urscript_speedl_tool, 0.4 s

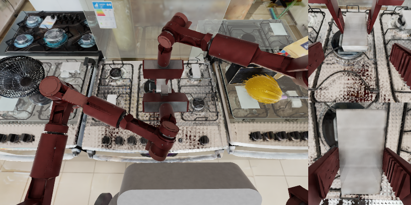R 32 622 432, -1 99 17, 100 1 1, 46. L 38 585 352, 0 64 77, 100 0 1, 77. Camera 756, 0 89 46, 100 0 0

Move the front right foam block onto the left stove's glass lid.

speedl(in_tool([0.001, -0.001, -0.001, 0.01, 0.00, 0.01]), a=5) # right
rq_move(161) # right
speedl(in_tool([-0.010, -0.011, 0.057, 0.00, 0.00, 0.00]), a=5) # left
rq_move(43) # left
